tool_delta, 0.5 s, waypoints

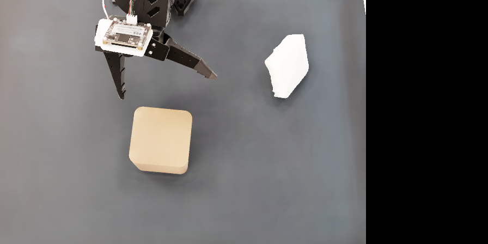R -58 450 149, -14 69 -72, -98 2 20, 104. Camera 551, 1 97 24, 100 -1 0

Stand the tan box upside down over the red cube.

R510502481499491501501
